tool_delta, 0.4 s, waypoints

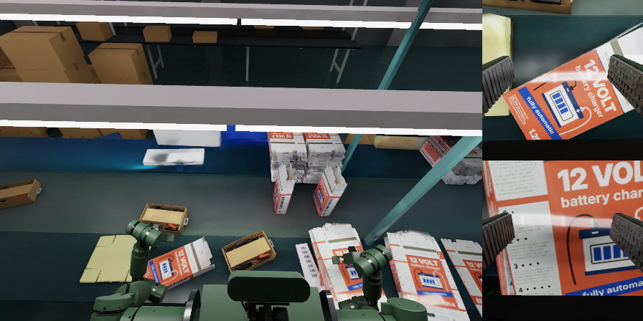R 502 1085 376, 2 97 26, 100 -2 0, 85. L -374 1073 469, 0 96 28, 100 0 0, 85. Camera 1292, 1 72 69, 100 -1 0

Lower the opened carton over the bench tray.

R523459501500500500466 L495539520508492490500
